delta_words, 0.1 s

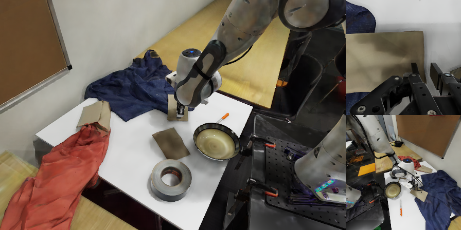R 90 683 722, -2 99 13, -3 13 -99, 24. Camera 731, 6 69 72, 100 -9 0

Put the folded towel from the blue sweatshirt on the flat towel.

R left 3 down 2 away 4 ccw 2 close 1
